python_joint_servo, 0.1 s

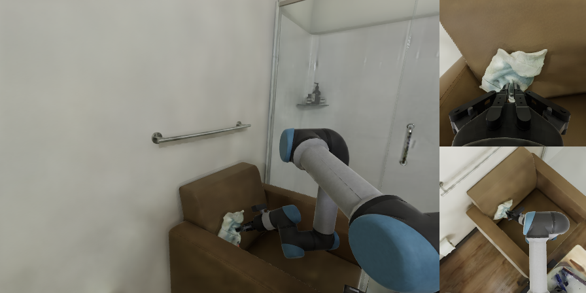R joints -225 -12 101 -221 -49 -17, 649 -228 -179, 82 12 -56, -5 -96 -27, 10. Camera 150 542 448, 62 -75 -23, -77 -64 2
arm.servo_j([-3.924, -0.202, 1.755, -3.852, -0.848, -0.304])
arm.gripper.move(0.010)

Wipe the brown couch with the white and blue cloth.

arm.servo_j([-3.945, -0.123, 1.708, -3.889, -0.808, -0.245])
arm.gripper.move(0.000)
